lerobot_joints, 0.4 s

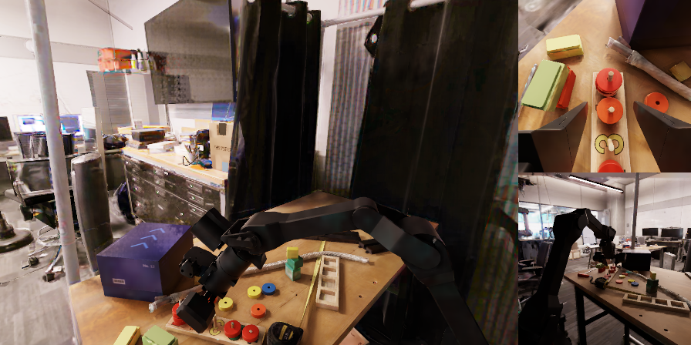R joints 14 121 101 -34 -2 -3, 529 142 61, 56 18 -81, 32 -95 0, 53. Camera 158 447 480, 54 -80 -25, -83 -56 -1
{"j1.pos": 14.3, "j2.pos": 121.4, "j3.pos": 101.4, "j4.pos": -34.1, "j5.pos": -2.3, "j6.pos": -3.4, "grip.pos": 62}

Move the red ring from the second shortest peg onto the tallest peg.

{"j1.pos": 13.8, "j2.pos": 111.0, "j3.pos": 84.1, "j4.pos": -27.0, "j5.pos": -2.7, "j6.pos": -3.8, "grip.pos": 62}
